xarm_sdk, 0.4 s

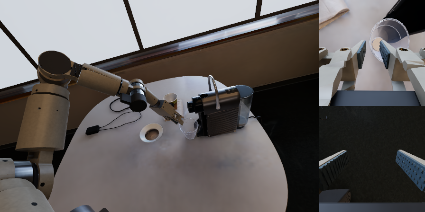R 500 -457 -120, 52 -5 -85, -1 -100 5, 76. L 649 374 103, 34 -22 -91, 1 -97 23, 24. Base. Head 38 45. Camera 251 29 675, 51 57 -64, 57 -78 -25
right.set_servo_cartesian([499.5, -456.6, -119.7, 176.3, -31.5, 1.1])
right.set_gripper_position(850)
left.set_servo_cartesian([648.6, 373.7, 103.4, 165.7, -19.4, 5.3])
left.set_gripper_position(273)
base.move(0.0, 0.0, 0.0)
head.move(38.1, 44.7)

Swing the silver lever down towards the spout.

left.set_servo_cartesian([641.6, 382.6, 122.7, 165.7, -19.3, 5.3])
left.set_gripper_position(286)
head.move(38.1, 44.6)
